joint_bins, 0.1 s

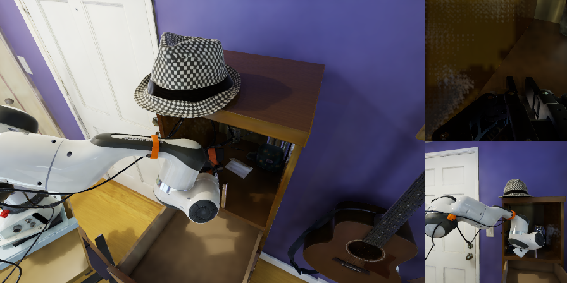R joints -83 51 46 -84 34 111 68, 606 -364 -365, 59 70 -40, 77 -64 -1, 18. Camera 255 -813 202, 50 59 -64, 76 -65 1

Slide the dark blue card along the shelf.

127 127 128 127 129 129 128 52
